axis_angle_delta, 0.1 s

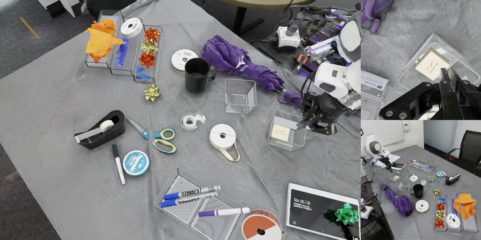R 414 43 103, 15 -13 -98, 43 90 -6, 8. Camera 902 52 777, -31 -34 -89, -74 67 0

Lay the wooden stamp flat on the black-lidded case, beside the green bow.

position: -0.2 0.6 0.2; rotation: 0.00 0.19 0.98 13.8; gripper: 1.4
